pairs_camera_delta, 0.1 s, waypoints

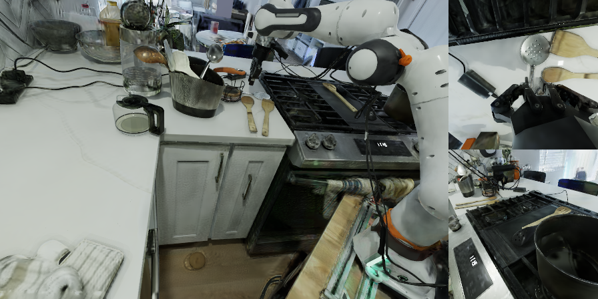R 127 -323 1027, -25 73 63, 1 66 -75, 30. Camera 447, 16 -76 -63

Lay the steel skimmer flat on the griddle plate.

position x=-2 y=+4 z=+3 rotation rx=-1.5 ry=-0.6 rz=+0.5 grip=+1
